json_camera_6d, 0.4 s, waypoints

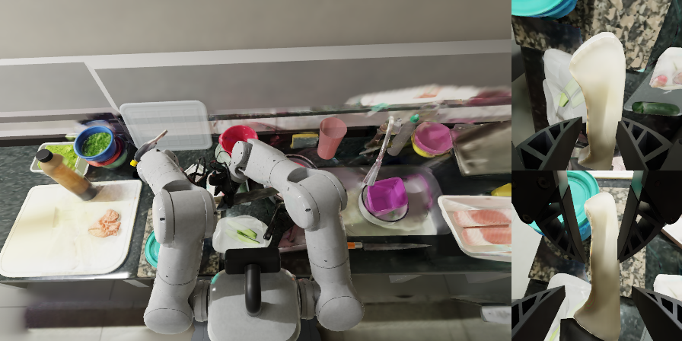R -136 113 1012, -50 63 60, -21 -76 62, 63. L -182 120 1007, 40 51 76, -21 -76 62, 39. Camera 1136, 0 -52 -85
{"right": {"position": [-0.136, 0.113, 1.012], "rotation": [-0.841, -0.179, -0.510, -0.213, -0.757, 0.618], "gripper": 0.063}, "left": {"position": [-0.182, 0.120, 1.007], "rotation": [-0.891, 0.407, 0.201, -0.207, -0.759, 0.618], "gripper": 0.039}}

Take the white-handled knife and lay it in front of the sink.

{"right": {"position": [-0.136, 0.112, 1.013], "rotation": [-0.838, -0.183, -0.514, -0.208, -0.764, 0.611], "gripper": 0.008}, "left": {"position": [-0.182, 0.120, 1.007], "rotation": [-0.891, 0.406, 0.201, -0.206, -0.759, 0.618], "gripper": 0.000}}
